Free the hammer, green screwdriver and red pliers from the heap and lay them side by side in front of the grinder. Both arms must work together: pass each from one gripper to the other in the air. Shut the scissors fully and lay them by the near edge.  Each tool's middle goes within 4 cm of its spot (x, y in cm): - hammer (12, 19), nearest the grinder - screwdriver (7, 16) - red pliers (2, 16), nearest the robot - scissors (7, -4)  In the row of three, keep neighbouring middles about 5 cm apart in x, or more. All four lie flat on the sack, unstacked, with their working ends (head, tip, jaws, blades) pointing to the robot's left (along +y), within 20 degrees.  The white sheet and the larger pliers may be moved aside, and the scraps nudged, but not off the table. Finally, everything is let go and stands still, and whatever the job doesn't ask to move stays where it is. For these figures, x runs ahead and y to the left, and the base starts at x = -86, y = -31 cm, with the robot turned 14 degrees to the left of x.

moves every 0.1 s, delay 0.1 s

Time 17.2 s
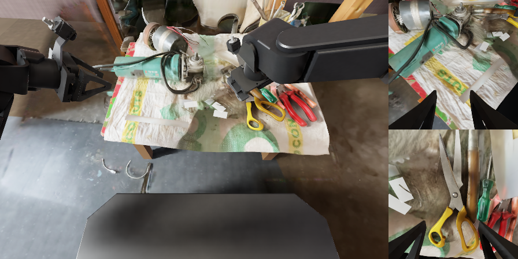C561 R542595336516596521586476546071e601524307 L449579332559565548563499423043e388576245

hold
R503508501500500499500
R506517501500500498500
R507516500
R507518497e495497503
R506519497e495497503
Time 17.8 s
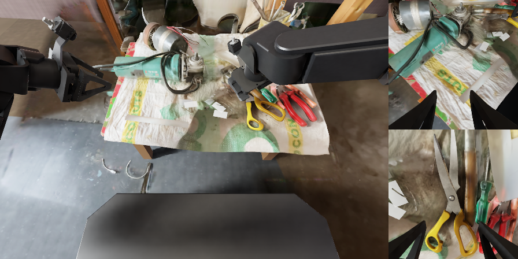C561 R542599337515596523586476545071e601525307 L449579332559565548563499423043e388576245

R508516498499500497500
R505508504
R504509501
R503509500
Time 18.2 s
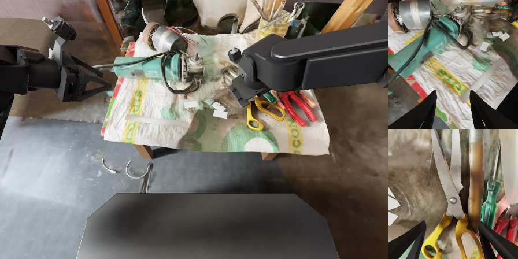C561 R544602337517596522586475545071e600525307 L449579332559565548563499423043e388576245

R504510499e497500501
R505513497e497501501
R505513496
R503508499
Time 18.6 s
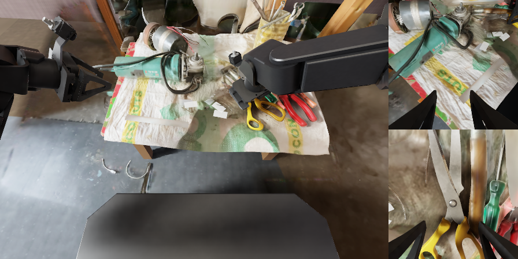C561 R545605337517596522586474545071e599525308 L449579332559565548563499423043e388576245

R502505499
R501505497
R501505497
R502505497
R502505497
R501504497
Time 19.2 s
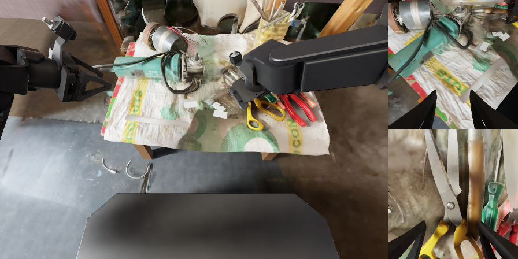C561 R546606337517596522586474545071e599525308 L449579332559565548563499423043e388576245

R501503498
R501502499
hold
hold
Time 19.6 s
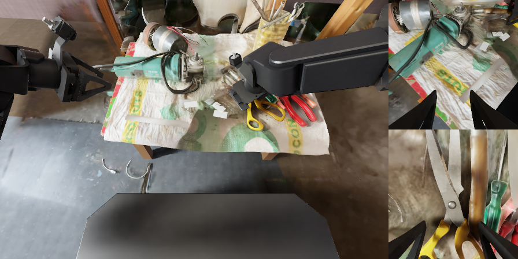C561 R546607337518596522586474545071e599525308 L449579332559565548563499423043e388576245

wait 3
R500502500500500499494
R500504499500500499494
R501504499500499499486
R502502500501499498490
R504504500501500497479
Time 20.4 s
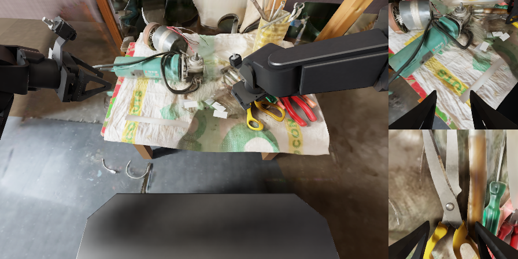C561 R546607338519595523585472544054e599525308 L449579332559565548563499423043e388576245

R504506499501499496485
R502506497499499497460
R500506495498499498460
R498506495498499499469
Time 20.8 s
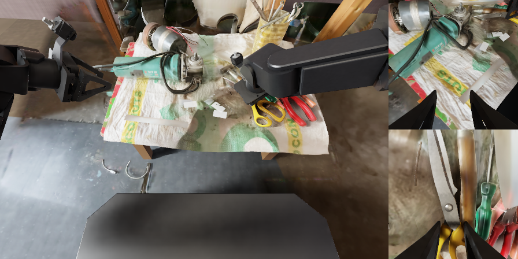C561 R548607339522594526585469543031e598525308 L449579332559565548563499423043e388576245

R499506495498499499469
R498506495498499499469
R498506495
R499506495
R499506495
R499506495
R499506495
R499506495
R499506495
R499506495
R499506495
R499506495
R499506495
R499506495
R499506495
R498499495
R498492494
R493479491497496501490
R488469488497493503490
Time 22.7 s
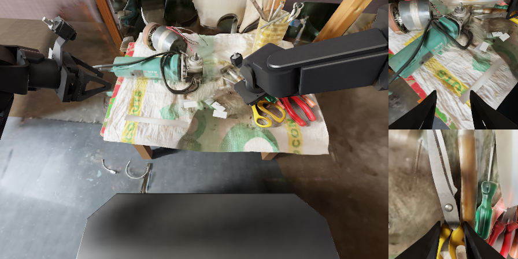C561 R547606337522595522584470545031e598524308 L449579332559565548563499423043e388576245

R479468487497489507490
R474475484496487509490
R474483482495486510490
R475487482495486510490
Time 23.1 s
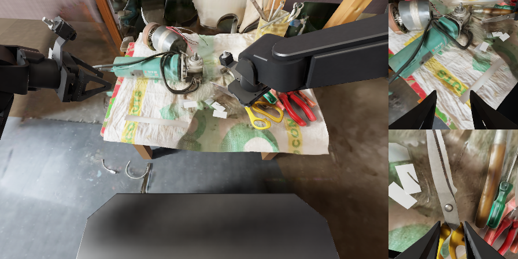C561 R537600330510598518575481564031e599520308 L449579332559565548563499423043e388576245

R475488482495487511490
R475490481495487511490
R476497481495487510490
R477505480494488509490
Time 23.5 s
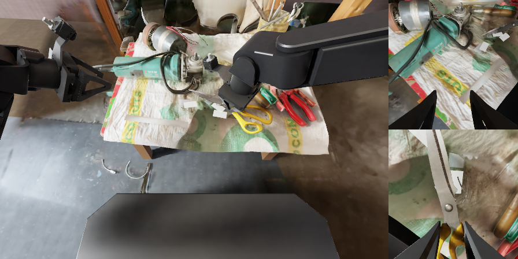C561 R526598323494599512561494579031e599522308 L449579332559565548563499423043e388576245

R483517485495492507490
R488525491497495505490
R494525497498498502490
R497520500
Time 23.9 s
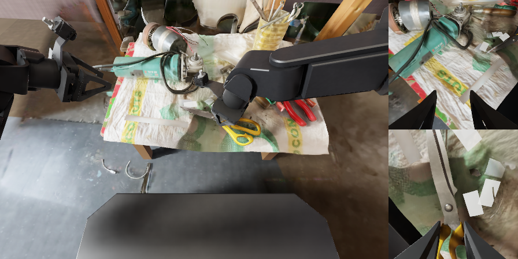C561 R521606318485599506554503584031e599528308 L449579332559565548563499423043e388576245

R498511502
R499505501
R498502500500500500516
R498501500500500500516
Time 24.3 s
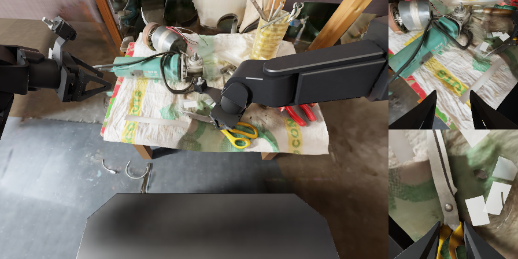C561 R521609319486599506554503584031e598531308 L449579332559565548563499423043e388576245

R498502500500500500515
hold
hold
hold
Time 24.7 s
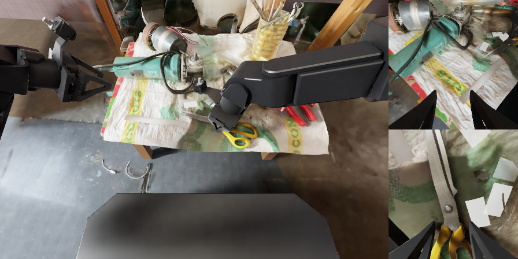C561 R521610319486599506554503584045e598530308 L449579332559565548563499423043e388576245

hold
R500492500
R500484500
R501467504501501501500
R502453507502502503500
R506449523506505507500e525480489
R516457533507510508500e533488483
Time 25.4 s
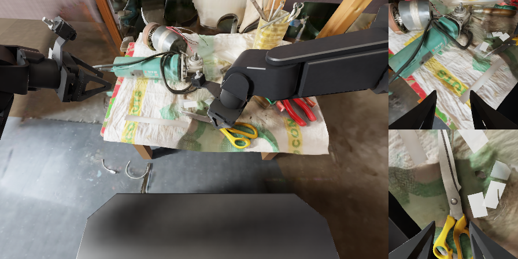C561 R520598320484598507555503584045e601526307 L449579332559565548563499423043e388576245

R524474538507513509496
R523485539507513509500
R521492533505512506500
R522495532505512506500
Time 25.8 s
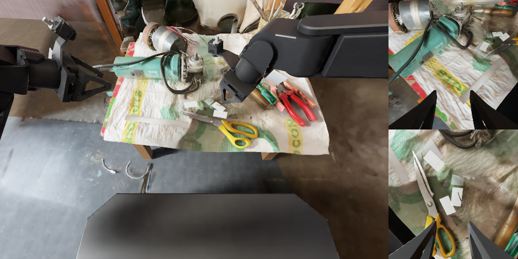C561 R527592332476595518566503575042e609525302 L449579332559565548563499423043e388576245

R522495534506512508500
R523496531505511507500
R525497533504512507495e518511486
R523496534505512508495e516513487
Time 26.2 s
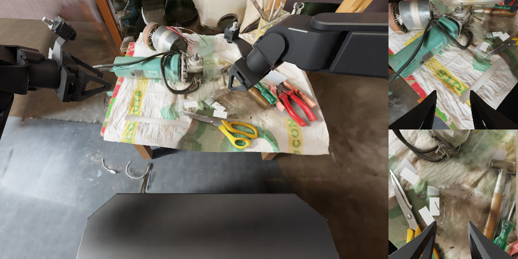C561 R531592343469591527573505568040e614528298 L449579332559565548563499423043e388576245

R523496532505512507500
R524497528504511505500
R519498524504509505500
R518500521503508504500
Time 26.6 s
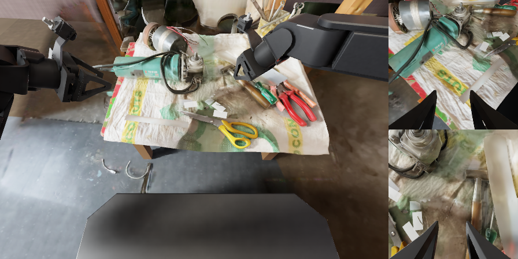C561 R536593353465586536580507559037e616531296 L449579332559565548563499423043e388576245

R518500517502507503500
R517497515502506503500
R515496511502505502500
R513498508501505502500
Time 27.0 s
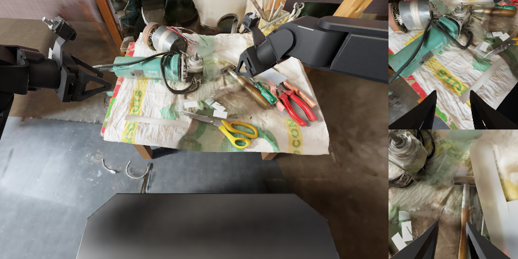C561 R539594357465584540583508556037e617533295 L449579332559565548563499423043e388576245

R511500507501504502500
R512502507501504502500
R512502508501504501500
R511501508501503501500
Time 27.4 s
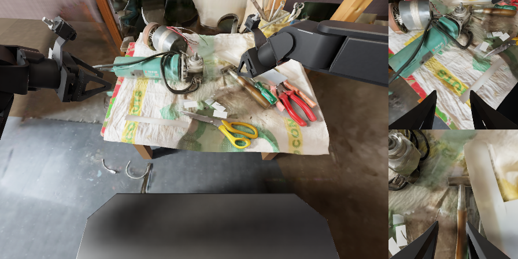C561 R540597358464584542584509554037e617534295 L449579332559565548563499423043e388576245

R510498506501503502500
R509496504
R508495503
R508494504
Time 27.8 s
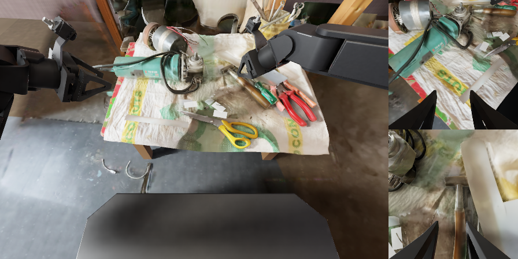C561 R540598359464583542584509553037e617535295 L449579332559565548563499423043e388576245

R508494504
R507495503
R505497501
R501498501
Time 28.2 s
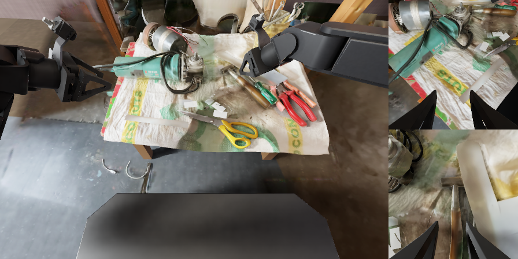C561 R542596360464583543585509552037e618535294 L449579332559565548563499423043e388576245

hold
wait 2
R499508502
R498517503500499500500
R498518501
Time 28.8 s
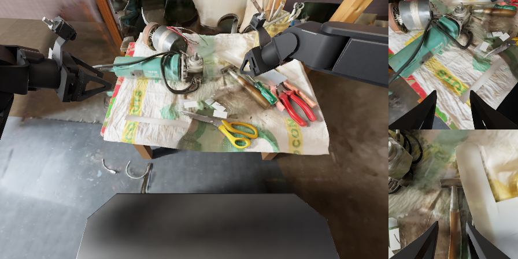C561 R543598361463582544585510552037e618536294 L449579332559565548563499423043e388576245

R497519499498499499495
R493515499500498499495
R492517498
R491518496
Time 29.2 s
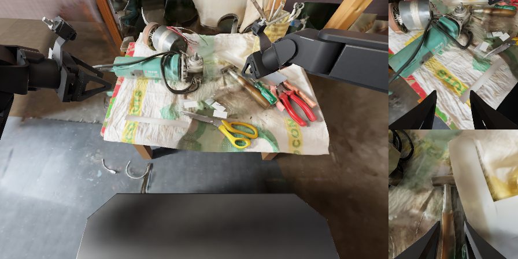C561 R544602362464582545586510551032e618538294 L449579332559565548563499423043e388576245

R491517496499497499500
R492513497
R492513497
R491513496
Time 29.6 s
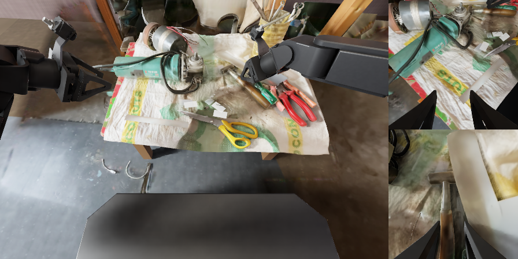C561 R544605362464582545586510551032e617539294 L449579332559565548563499423043e388576245

R491515495
R491513495
R492511495
R493511495
